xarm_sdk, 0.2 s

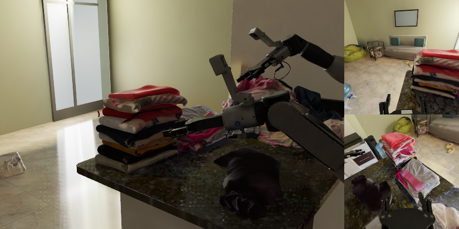R 425 -310 239, 66 56 -50, 53 -82 -23, 70. L 574 217 185, 95 -15 -29, -16 -99 -1, 70. Camera 372 1028 443, 24 -94 -26, -97 -25 0
right.set_servo_cartesian([425.3, -309.8, 239.1, -155.5, -56.9, 12.0])
right.set_gripper_position(850)
left.set_servo_cartesian([573.7, 216.7, 185.2, -178.8, -73.3, -10.2])
left.set_gripper_position(850)

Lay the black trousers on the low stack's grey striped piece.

right.set_servo_cartesian([438.3, -260.1, 234.8, -152.3, -57.7, 14.3])
